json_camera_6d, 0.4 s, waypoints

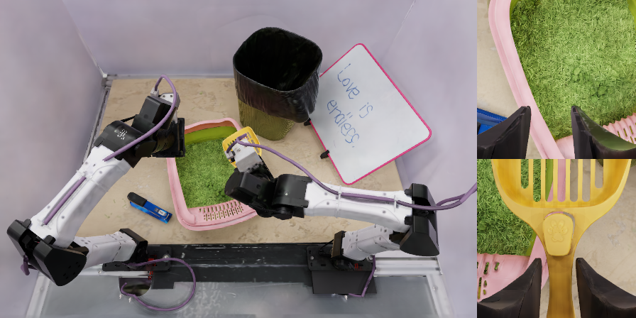R 52 46 820, -15 -43 89, 86 -51 -10, 24. L -173 -30 818, 13 -15 98, 99 1 -13, 36. Camera 946, 0 -48 -88
{"right": {"position": [0.052, 0.046, 0.820], "rotation": [-0.491, -0.748, -0.447, 0.857, -0.506, -0.096], "gripper": 0.024}, "left": {"position": [-0.173, -0.030, 0.818], "rotation": [-0.009, -0.989, -0.146, 0.992, 0.010, -0.128], "gripper": 0.036}}

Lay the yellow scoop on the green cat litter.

{"right": {"position": [-0.018, 0.052, 0.851], "rotation": [-0.511, -0.808, -0.293, 0.816, -0.563, 0.130], "gripper": 0.007}, "left": {"position": [-0.203, -0.033, 0.824], "rotation": [0.051, -0.976, -0.211, 0.998, 0.055, -0.012], "gripper": 0.036}}
